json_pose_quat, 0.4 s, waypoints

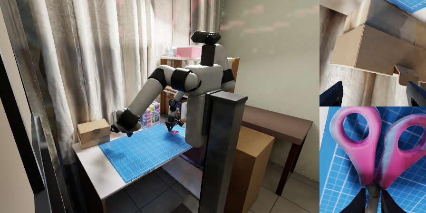R 386 -167 41, 7 4 -100, -34 94 1, 14. L 516 260 160, 79 24 -57, -42 88 -21, 61. Camera -440 664 679, 71 -62 -34, -66 -76 0
{"right": {"position": [0.386, -0.167, 0.041], "rotation": [0.037, -0.175, 0.984, 0.014], "gripper": 0.014}, "left": {"position": [0.516, 0.260, 0.160], "rotation": [0.465, -0.240, 0.852, 0.010], "gripper": 0.061}}

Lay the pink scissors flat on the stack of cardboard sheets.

{"right": {"position": [0.388, -0.171, 0.048], "rotation": [0.035, -0.171, 0.985, 0.003], "gripper": 0.005}}
